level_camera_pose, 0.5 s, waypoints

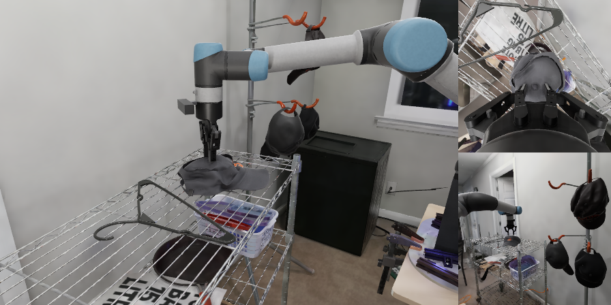R -54 309 850, 0 100 0, -35 0 94, 40. Camera 406, 0 34 94, 100 0 0
R486577462500600500465500594040

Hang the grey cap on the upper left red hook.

R487578462500600500465500594000
